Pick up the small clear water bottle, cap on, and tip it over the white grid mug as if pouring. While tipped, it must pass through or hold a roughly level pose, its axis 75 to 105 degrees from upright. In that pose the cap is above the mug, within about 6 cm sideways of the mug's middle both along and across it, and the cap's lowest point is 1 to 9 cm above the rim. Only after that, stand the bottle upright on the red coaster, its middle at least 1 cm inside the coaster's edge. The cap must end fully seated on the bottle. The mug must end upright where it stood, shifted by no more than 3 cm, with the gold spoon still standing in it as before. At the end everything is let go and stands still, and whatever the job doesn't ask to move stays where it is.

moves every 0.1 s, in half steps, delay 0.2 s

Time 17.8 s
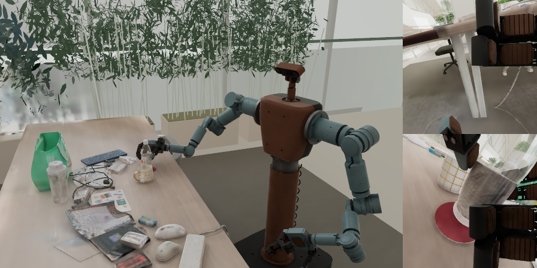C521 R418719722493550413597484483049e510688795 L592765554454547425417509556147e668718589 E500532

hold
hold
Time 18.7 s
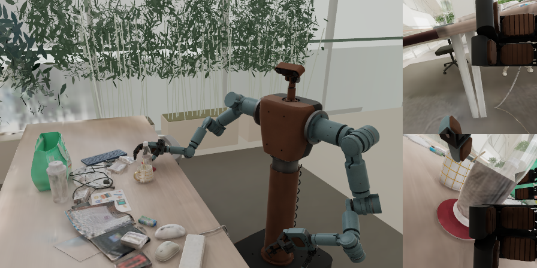C521 R418719722493549413597484483107e510689794 L592765554454547425417509556147e668718589 E500532

hold
hold
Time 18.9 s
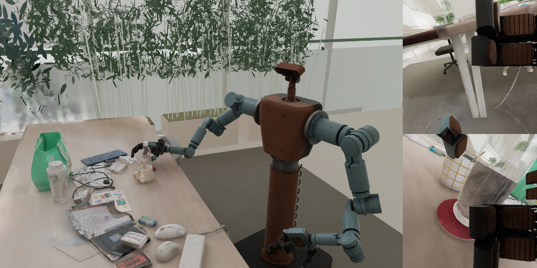C521 R418719722493549413597484483113e510689794 L592765554454547425417509556147e668718589 E500532

R505496521e505492516
R519482569498502499500e518470556
R532458608e529438589
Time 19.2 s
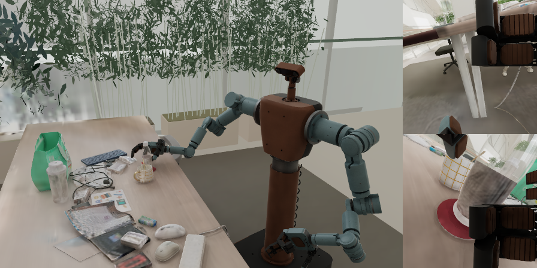C521 R419719723493549413597484483113e511687796 L592765554454547425417509556147e668718589 E500532

R539436612e532414594
R539430582503498502500e525412574
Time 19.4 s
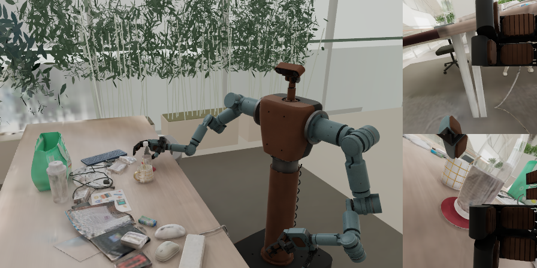C521 R422715734493548413597483482113e513681804 L593765554454547424417509555147e669718589 E500532

R528450543e513438542
R512482514e505476514
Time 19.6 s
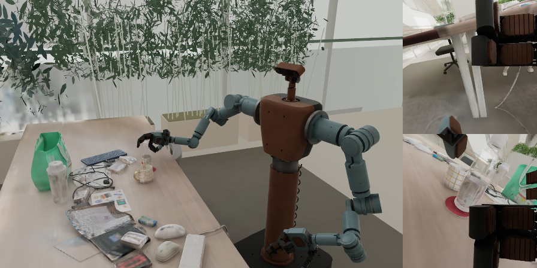C521 R426706744492548413597484483113e516673812 L592765554454547425417509556147e668718589 E500532

hold
hold
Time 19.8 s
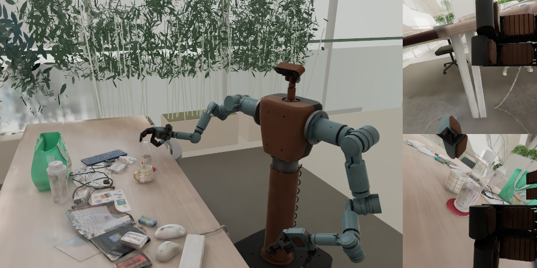C521 R428703746492549413597485483113e517669815 L592765554454547425418509556147e668718589 E500532

hold
hold
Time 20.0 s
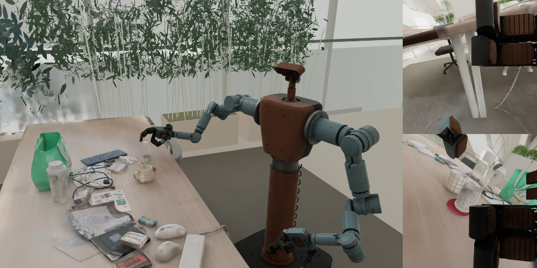C521 R428703746492549413597485483113e517669816 L592765554454547425418509556147e668718589 E500532

hold
hold
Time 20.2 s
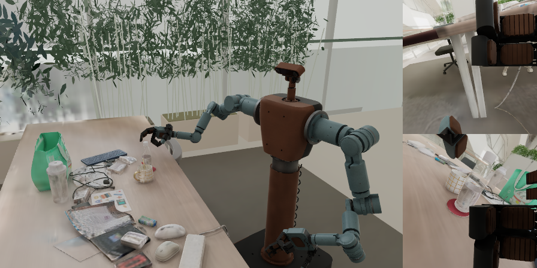C521 R428703746492549413597485483113e517669816 L592765554454547425418509556147e668718589 E500532

hold
hold
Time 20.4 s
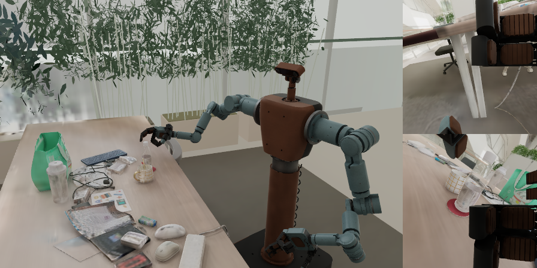C521 R428703746492549413597485483113e517669816 L592765554454547425418509556147e668718589 E500532

hold
hold
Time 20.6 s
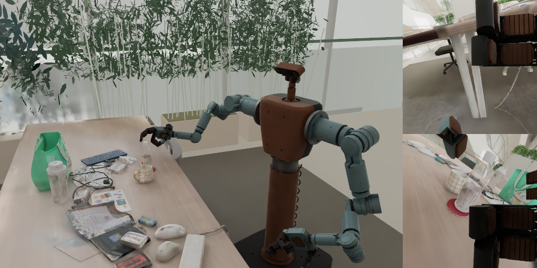C521 R428703746492549413597485483113e517669816 L592765554454547425418509556147e668718589 E500532

hold
hold
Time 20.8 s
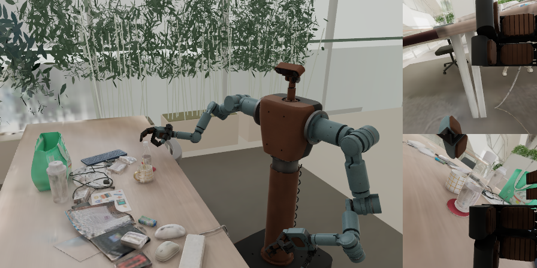C521 R428703746492549413597485483113e517669816 L592765554454547425418509556147e668718589 E500532

hold
hold
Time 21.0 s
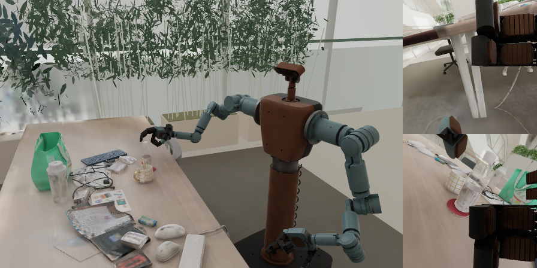C521 R428703746492549413597485483113e517669816 L592765554454547425418509556147e668718589 E500532

done
